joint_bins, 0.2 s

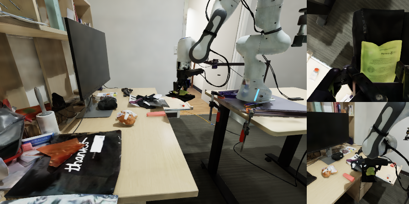R joints 43 18 -46 -147 27 156 32, 435 -64 113, -2 -3 -100, 84 53 -3, 66. Camera 740 813 397, -12 -93 -35, -99 13 0

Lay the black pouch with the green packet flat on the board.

103 133 128 132 134 126 120 77
